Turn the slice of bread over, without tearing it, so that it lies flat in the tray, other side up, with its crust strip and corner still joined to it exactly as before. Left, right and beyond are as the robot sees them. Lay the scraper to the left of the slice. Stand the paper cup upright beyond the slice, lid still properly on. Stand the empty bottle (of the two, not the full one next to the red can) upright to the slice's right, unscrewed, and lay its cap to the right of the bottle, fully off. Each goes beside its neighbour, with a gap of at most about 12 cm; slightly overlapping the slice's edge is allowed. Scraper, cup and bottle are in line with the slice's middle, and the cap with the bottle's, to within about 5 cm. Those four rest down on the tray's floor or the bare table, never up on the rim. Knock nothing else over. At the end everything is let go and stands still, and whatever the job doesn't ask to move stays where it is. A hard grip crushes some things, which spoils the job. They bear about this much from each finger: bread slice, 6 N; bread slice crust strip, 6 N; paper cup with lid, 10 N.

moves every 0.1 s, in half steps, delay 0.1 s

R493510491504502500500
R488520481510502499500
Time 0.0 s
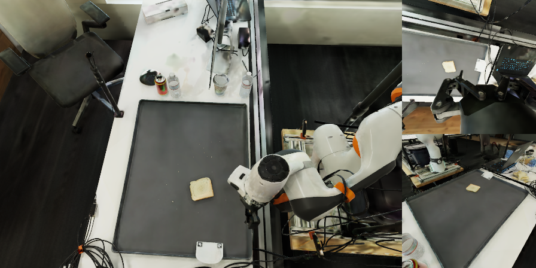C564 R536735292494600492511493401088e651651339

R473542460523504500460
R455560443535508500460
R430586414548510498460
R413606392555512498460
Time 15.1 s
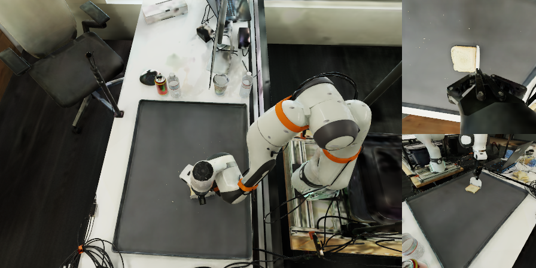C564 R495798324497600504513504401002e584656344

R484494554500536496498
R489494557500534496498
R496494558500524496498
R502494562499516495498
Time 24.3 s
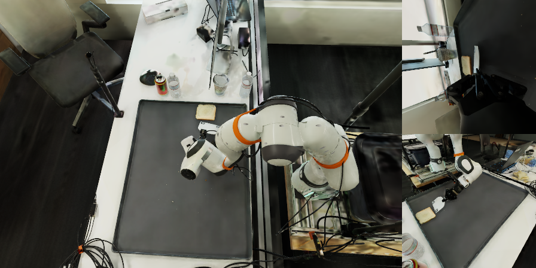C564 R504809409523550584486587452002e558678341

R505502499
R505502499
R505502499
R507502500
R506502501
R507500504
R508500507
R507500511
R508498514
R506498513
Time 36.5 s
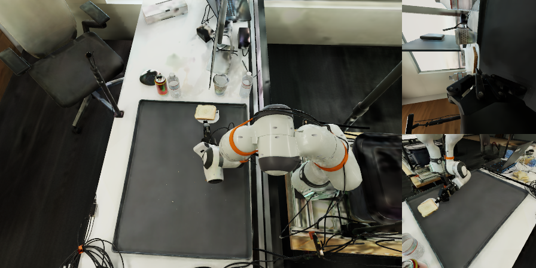C564 R503802420489517598501599483002e556682335

R502496501
hold
hold
R499504502
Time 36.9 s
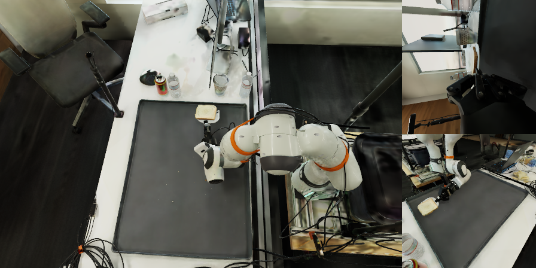C564 R504801419489517598500599483002e557681335

R499504502
R499504502
R499504502
R499504502
R499504502
R499504502
R499504502
R499504502
R499504502
R499504502
R499504502
R499504490
R497504477
R497502447
R497500419
R498492387
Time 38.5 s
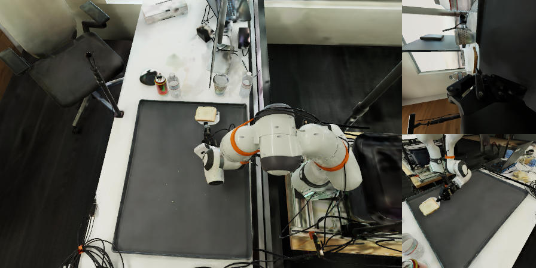C564 R503803415489519598499598481002e557681333

R497486365
R498482355
R498480355504502498498
R497478356
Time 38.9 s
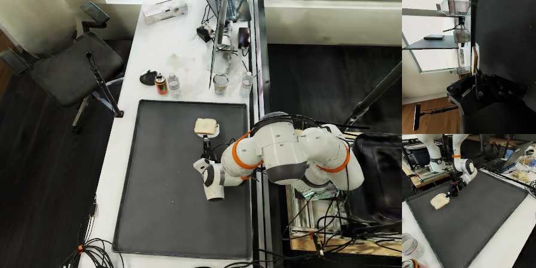C564 R503804394489518598498598482002e558681326

R494478361
R492478362
R493480363503504495498
R493482368503504495498
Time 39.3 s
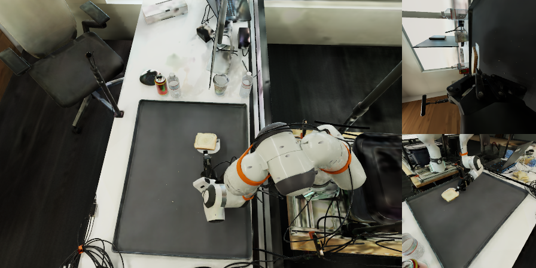C564 R503802372489518598498598482002e560681318

R492486369503504495498
R490492368503504495498
R491496367503504495498
R491502371
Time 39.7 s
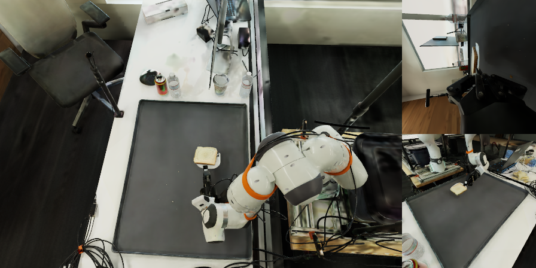C564 R502800351490519598498598481002e562683311

R491504376502502497498
R490510392499502497498
R490514408498504496498
R491518422496504495498
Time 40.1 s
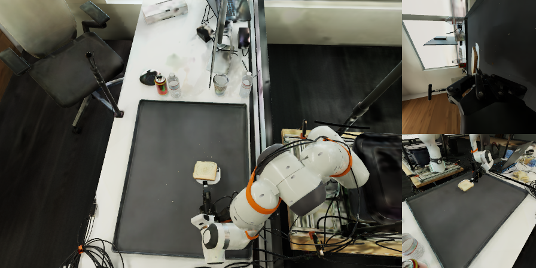C564 R502801334490521597497598479002e563686305

R490520431493504496498
R491520441490502497498
R494520448488502497498
R495518462481502496498
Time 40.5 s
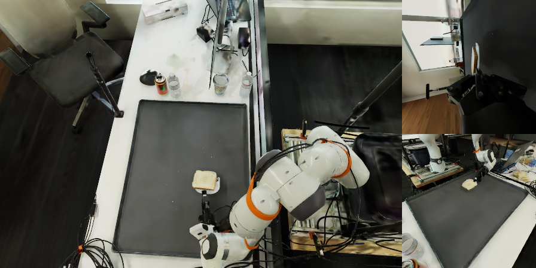C564 R501804325491526596497596474002e562688302

R496520472474500496498
R496518484469500498498
R498512492464500497498
R502500492466500498498
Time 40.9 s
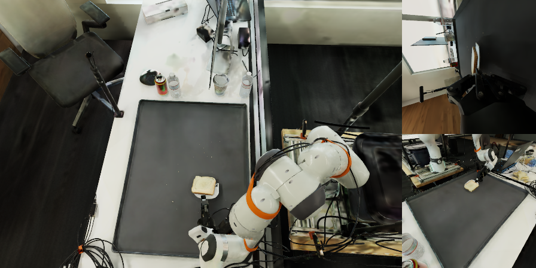C564 R499808322491537592496593462002e563687304

R508494486468500499498
R511486478473498498498
R513482470479498497498
R512470477486498496498
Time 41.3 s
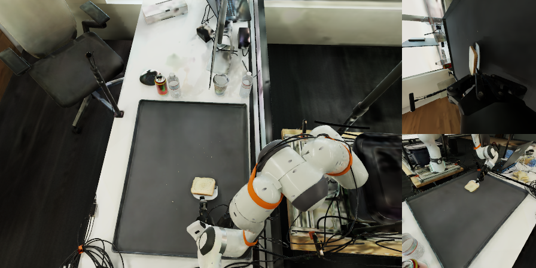C564 R499808320491548587495587451002e564682308

R512462484489498496498
R511450504491498495498
R511442521493498496498
R512440538493498496498
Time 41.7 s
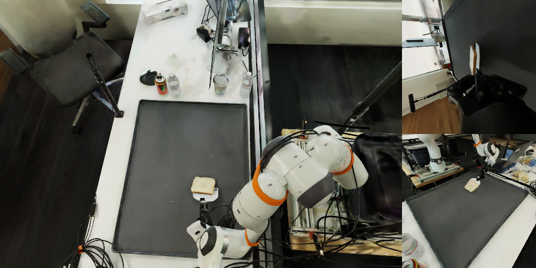C564 R499802319491550586495586449002e567677310

R515440549494496494498
R516450559494496494498
R515460565495496497498
R513474568495494497498
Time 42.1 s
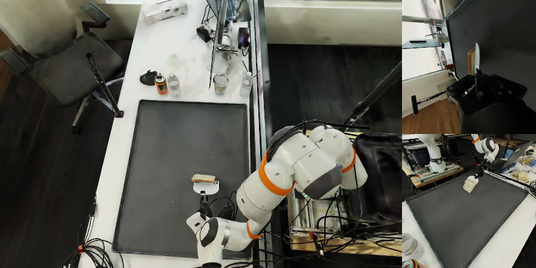C564 R500795327493551586494586449002e570671315

R510484569495492497498
R507496567497492498498
R505504566497492498498
R500510551497492498498
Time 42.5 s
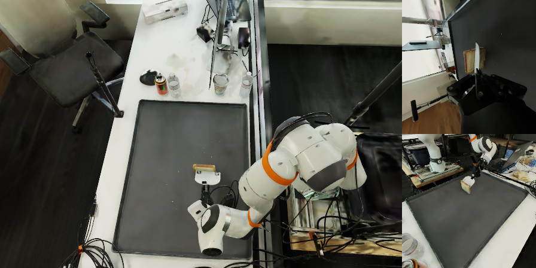C564 R501794337494552586494585448002e572668319

R496512537497492498498
R484508504498492499498
R474504477497492501498
R462508451497492501498
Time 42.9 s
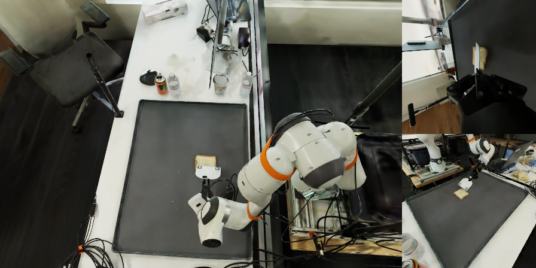C564 R501796341494552585495585448002e572668320

R454516433498492499498
R457526432499492497498
R467534438
R479532457
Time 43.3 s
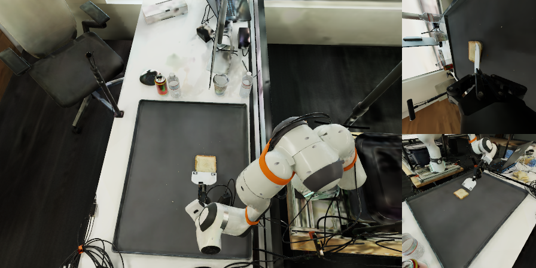C564 R496798333490554584495584446002e570670318

R487528471
R492516481
R494508487
R496502491
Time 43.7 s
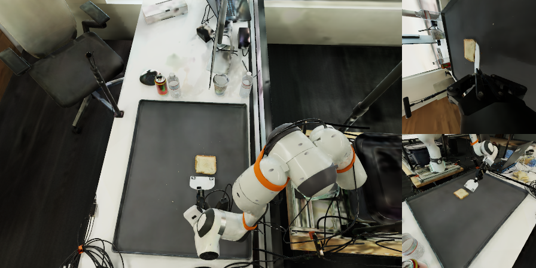C564 R495801330490554584497584446002e568673316

R496498491
R499498490
R501498491
R500500493
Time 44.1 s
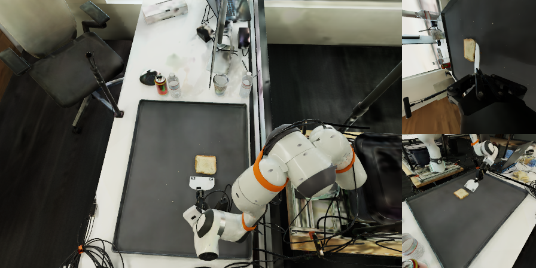C564 R495801330491553584496584446002e567674315

R499500495
hold
hold
hold
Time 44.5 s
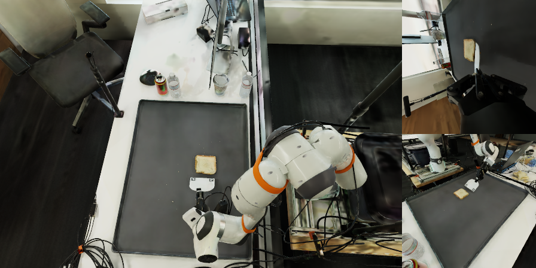C564 R495801329491553585498585447002e567674315

hold
hold
hold
hold
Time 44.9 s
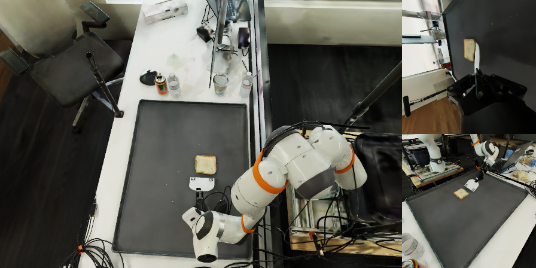C564 R494801329491553585498585447002e567675314

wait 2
R503504499
R504506498
R509514496
R513524494
R516530493
R516534493
R513534494
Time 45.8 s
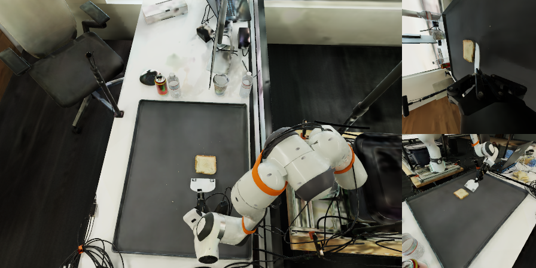C564 R496804328492552585499585448002e566676313

R508530495499502506498
R502526497497502505498
R499522497497502505498
R495516497497502505518
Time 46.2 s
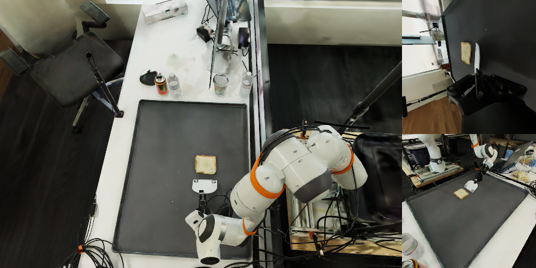C564 R498807328492552585499586448002e565677313

R495514497496502507518
R494510490496502507517
R495508481497502505508
R495504469497500505500
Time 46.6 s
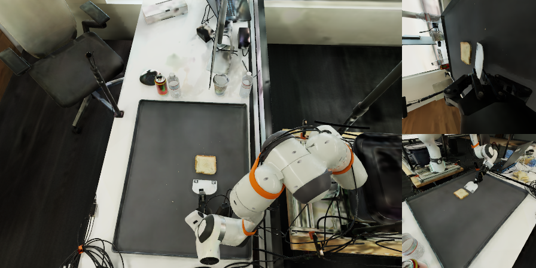C564 R497807327492552585499585448020e565678312

R495500457
R496484456
R499470460
R501446475500502500500
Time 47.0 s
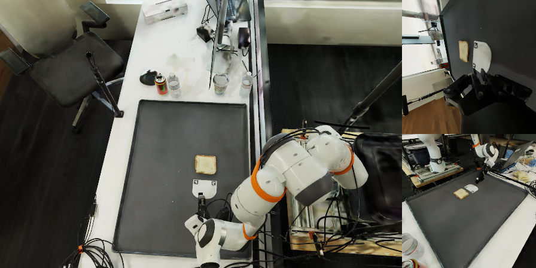C564 R496805321491552585498585447020e566677311

R505424491499500497500
R518418529502492485540
R530420560505486475540
R555446607507476460540
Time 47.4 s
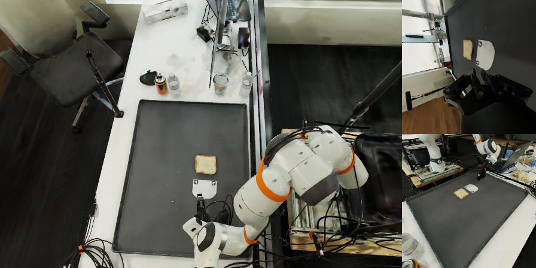C564 R496796321492551586504586449031e569674312

R571470643510468448540
R577488667513460440540
R578500677510456436539
R579506676510454433530
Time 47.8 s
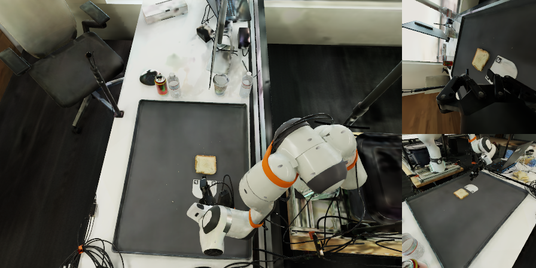C564 R505793344495545589537584459067e573667319

R579506671510452433521
R581506665508452432512
R581506660508452432500
R579506652507454434500
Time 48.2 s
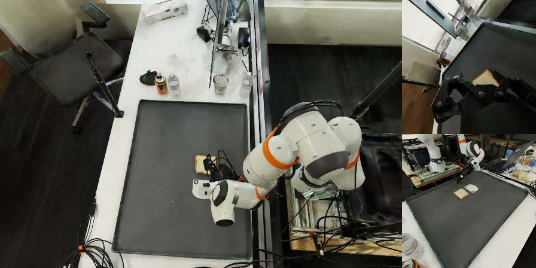C564 R516795371492540591571566477088e576663328

R576506646505456438500
R576508646504456435500
R578510647505456433500
R577512648505456433500
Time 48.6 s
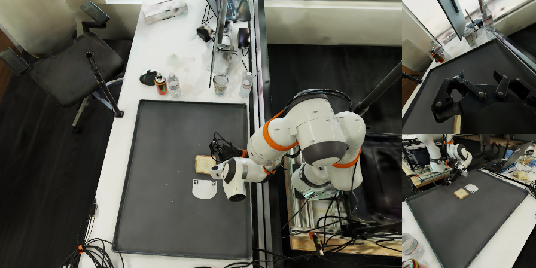C564 R526796397487536592593538498088e578660337

R575514647504458435500
R560518638502464445500
R546520630500468453500
R520526619498478468500
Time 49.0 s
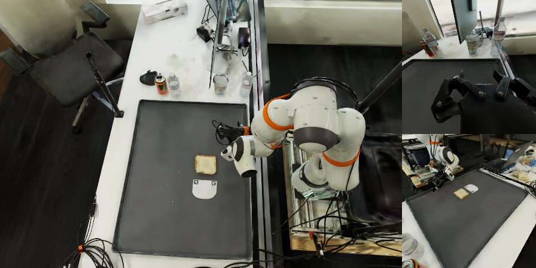C564 R535796422482535592598508516088e579660346

R500534612497484482500
R481542605496490491500
R470550601494492494500
R466556603493494496500
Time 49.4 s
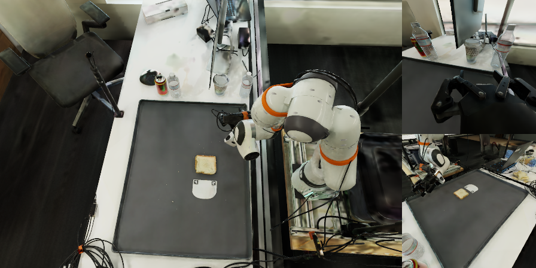C564 R535797440480534592598500521088e576663353

R465558609494494499500
R470556605494496499500
R474556598493496500500
R480552572490496501500
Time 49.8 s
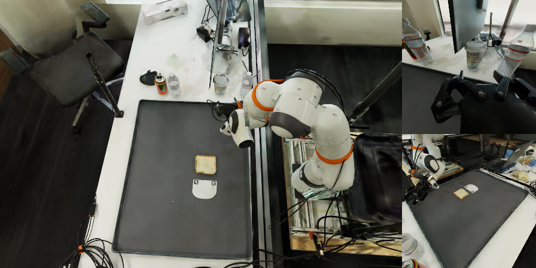C564 R530800457480532593598497522088e570669359

R485548549489496503500
R491540523489496503500
R494534506488496504500
R499530495488496504500
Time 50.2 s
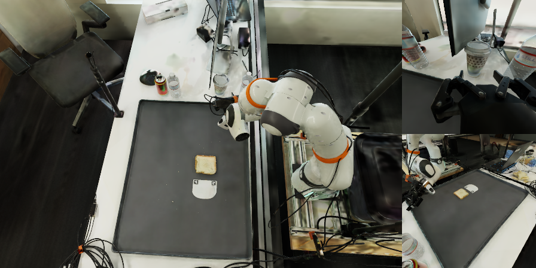C564 R528802464480532593597497522088e567674363

R502528492488498504500
R505526491489498503500
R505526491489498503500
R505522496491498504500
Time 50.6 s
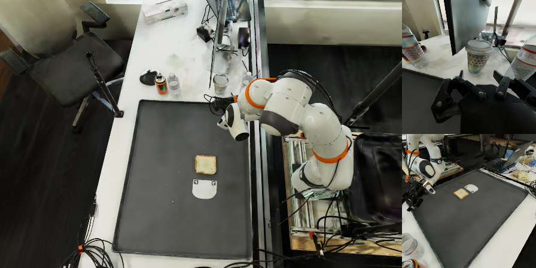C564 R528804463479534592597498523088e566674363

R504514498493498503500
R501508498
R498504496
R495500497
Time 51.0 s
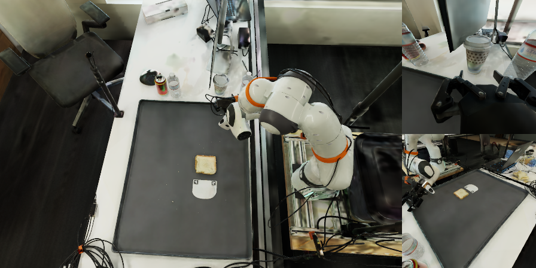C564 R529806463478536591597500524088e567675364

R495500497
hold
hold
hold
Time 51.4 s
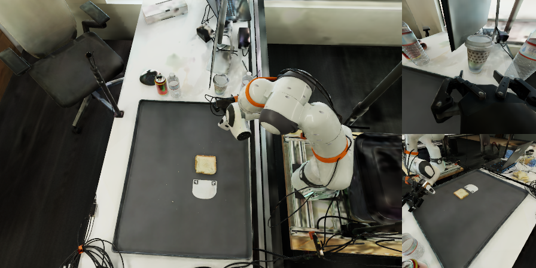C564 R528806463478536590597500524088e567675364

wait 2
R501498505
R501498510
R497498521501498498500
R495498532501494498500
R491500542501494498500
R493502547500494500500
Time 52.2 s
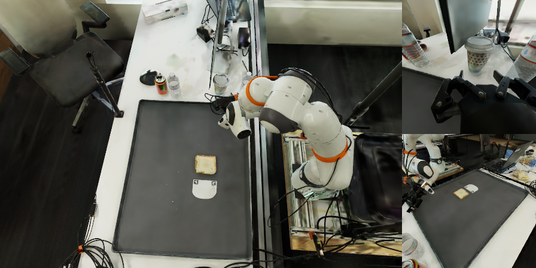C564 R528805466476536590597500526088e567675366

R492502549
R489504545
R487504541
R486504538
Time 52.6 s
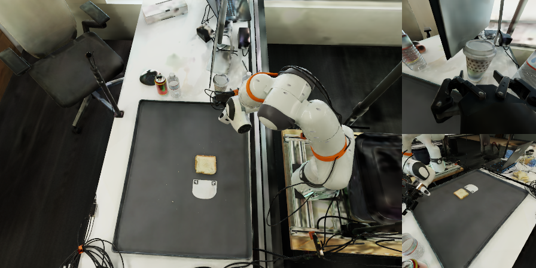C564 R527805473475536590596500527088e567677369

R487506537
R487504537
R490504536
R491504534
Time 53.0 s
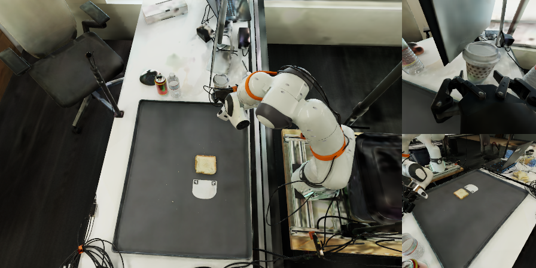C564 R525805478475536590596500527088e566679371

R492504528
R493504519
R493504512
R494502506
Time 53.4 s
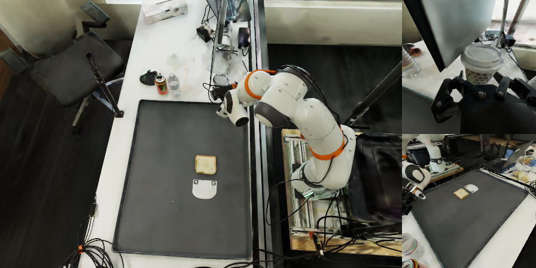C564 R525805481475536590596500527088e566681373

R496502502
hold
hold
hold
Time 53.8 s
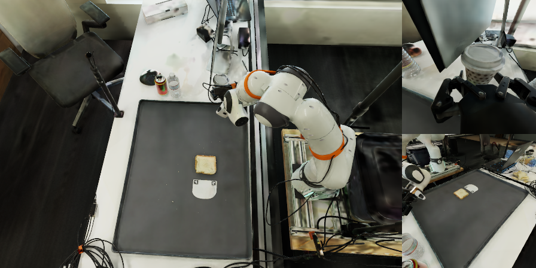C564 R525806482475536590596500527088e566681373

hold
hold
hold
hold
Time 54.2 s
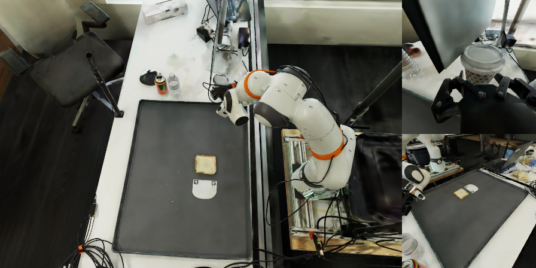C564 R524806482474536590596500527088e565681373

hold
hold
hold
hold
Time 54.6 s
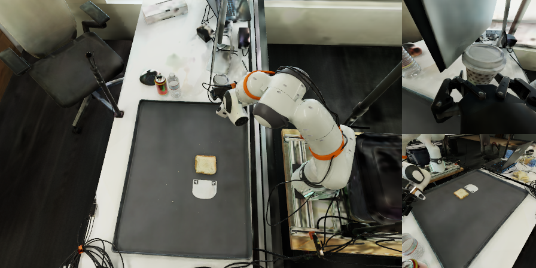C564 R524806482474536590596500528088e565681373

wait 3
R500498500500500500488
R500498500500500500488
R500494500500500500490
R500490500
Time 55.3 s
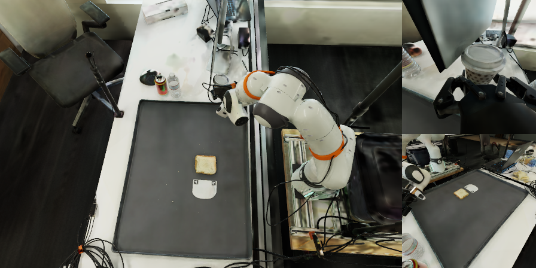C564 R524806482474536590596500528076e565681373

R501480503
R501472503
R500458500
R501446498
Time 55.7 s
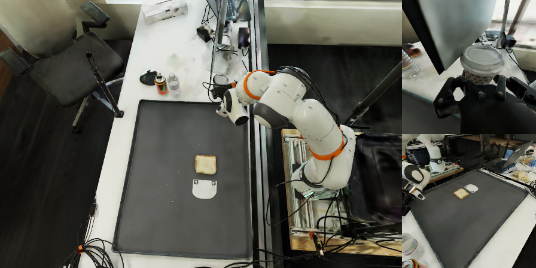C564 R524804483475536590596500527076e566680373

R503434490
R509424485
R515422472
R521424461
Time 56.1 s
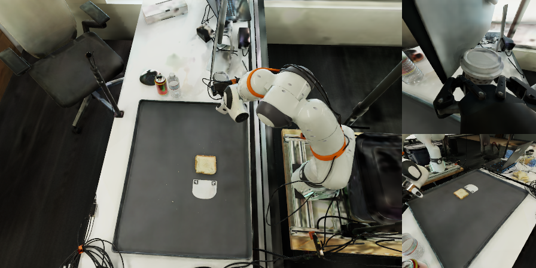C564 R524797483474536590596501527076e568676371

R526430445
R529436436
R532448423
R533454417502502497500
